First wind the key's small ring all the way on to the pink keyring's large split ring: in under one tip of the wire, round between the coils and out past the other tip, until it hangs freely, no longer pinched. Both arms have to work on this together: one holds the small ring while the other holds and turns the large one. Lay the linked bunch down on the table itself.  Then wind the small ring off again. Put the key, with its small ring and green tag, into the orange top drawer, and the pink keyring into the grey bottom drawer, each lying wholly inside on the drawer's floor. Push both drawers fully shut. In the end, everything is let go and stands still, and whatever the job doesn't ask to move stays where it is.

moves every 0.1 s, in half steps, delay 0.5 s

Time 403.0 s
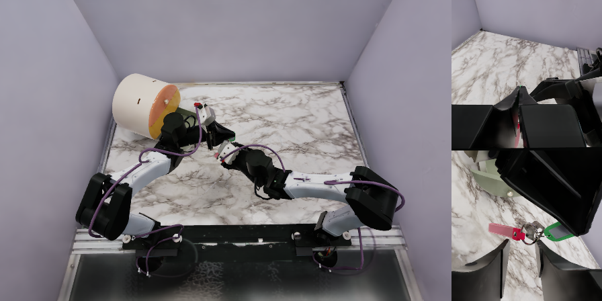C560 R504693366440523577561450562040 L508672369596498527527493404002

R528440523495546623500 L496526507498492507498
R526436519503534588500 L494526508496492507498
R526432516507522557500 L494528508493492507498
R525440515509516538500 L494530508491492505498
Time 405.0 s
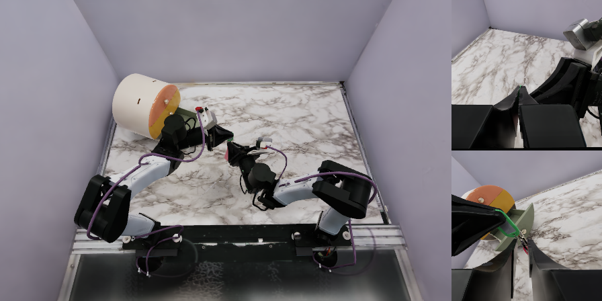C560 R508688370473493596582551527017 L507675371595501531531499405002

R499504501
hold
hold
hold
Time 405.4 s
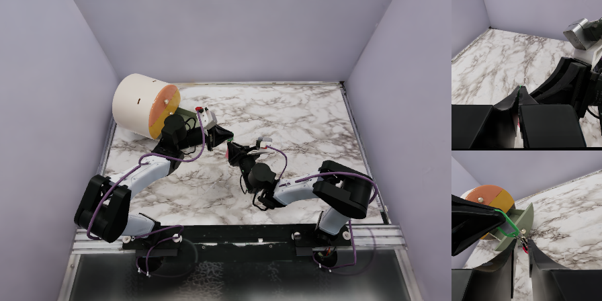C560 R508689370473494596582550527017 L507675371595501531531499405002

hold
hold
hold
hold
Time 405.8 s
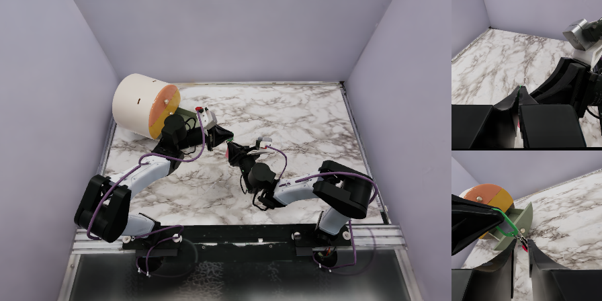C560 R508689370473494596583550526017 L507675371595501531531499405002

R499502499500500500523 L503498500498490504498
R499504496501502501523 L504498502494482508498
R500504494500502503517 L504498504491472514498
R502506493 L503492509491464517498
R502504493498506507500 L500490514490462518498
R502504493497508508500 L495492518487458518498
R500504492497510508500 L491496522487456518498
R502502493497512511500 L490496521487456518498
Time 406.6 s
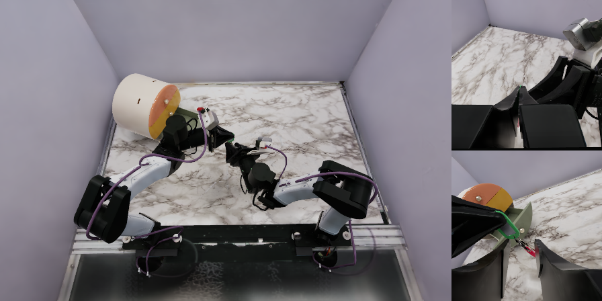C560 R508690370473494596583549526039 L508676370594504535535498406002

R499502493497512511500 L487494521487456518498
R497498494497512514500 L485490522485454517498
R496494496497512514500 L482488522485452514498
R493492496497510517500 L482486522484452512498
